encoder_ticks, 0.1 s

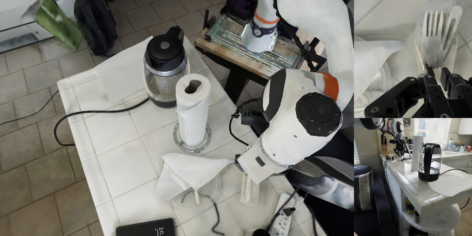R joints 13 43 12 -63 -8 106 0, 715 256 80, 2 1 -100, -38 92 0, 15. Camera 966 168 725, -37 -26 -89, -57 82 1
2190,2535,2180,1334,1953,3256,2054,15

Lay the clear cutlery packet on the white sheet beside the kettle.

2164,2384,2183,1251,1975,3174,2054,0
